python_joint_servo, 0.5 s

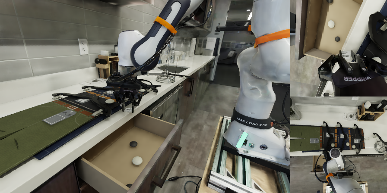R joints 29 11 -7 -137 0 150 88, 473 185 208, 2 0 -100, 92 39 2, 42. Camera 80 649 523, 50 -78 -37, -83 -55 3
arm.servo_j([0.499, 0.187, -0.123, -2.391, -0.008, 2.612, 1.535])
arm.gripper.move(0.042)

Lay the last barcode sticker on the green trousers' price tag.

arm.servo_j([0.511, 0.063, -0.120, -2.335, -0.014, 2.408, 1.544])
arm.gripper.move(0.032)
